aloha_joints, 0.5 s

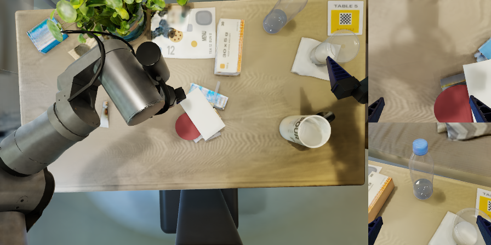R joints 0 -49 -14 -127 -50 60 -86, 450 -324 264, 81 20 -55, 27 -96 4, 103. L joints -59 38 -51 -90 68 93 13, 351 105 110, -8 -4 -100, 34 -94 2, 92. Camera 333 25 699, -5 2 -100, -3 -100 -2
[-1.034, 0.670, -0.899, -1.565, 1.187, 1.627, 0.232, 0.89, -0.004, -0.852, -0.238, -2.215, -0.877, 1.048, -1.499, 1.00]

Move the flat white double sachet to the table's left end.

[-1.133, 0.519, -0.949, -1.399, 1.229, 1.592, 0.080, 0.90, -0.004, -0.852, -0.238, -2.215, -0.877, 1.048, -1.499, 1.00]
